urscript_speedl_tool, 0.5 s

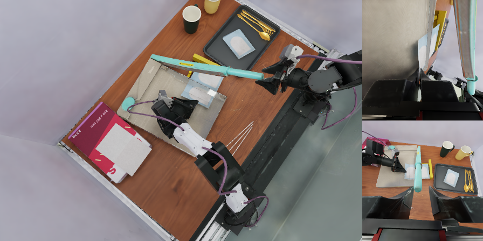R 278 671 313, -80 37 47, 49 -3 87, 44. L 58 895 291, 39 51 77, 23 -86 46, 1. Camera 954, 0 97 22, 100 0 0

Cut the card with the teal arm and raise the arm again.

speedl(in_tool([-0.002, 0.000, 0.025, 0.00, 0.00, -0.01]), a=5) # right
rq_move(150) # right
speedl(in_tool([0.000, 0.000, 0.000, 0.00, 0.00, 0.00]), a=5) # left
rq_move(255) # left
